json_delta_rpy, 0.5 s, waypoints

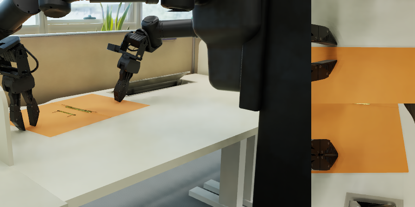R 544 -4 17, 13 30 -94, 15 -95 -28, 0. L 472 434 14, 3 -13 -99, 17 -98 13, 36. Camera -667 957 389, 69 -68 -25, -70 -72 0

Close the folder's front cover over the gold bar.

{"right": {"position": {"x": -1.7, "y": -2.1, "z": -2.0}, "rotation": {"roll": -0.3, "pitch": 0.2, "yaw": 0.1}}, "left": {"position": {"x": -0.1, "y": -7.1, "z": 2.0}, "rotation": {"roll": -0.3, "pitch": 0.1, "yaw": -0.1}}}
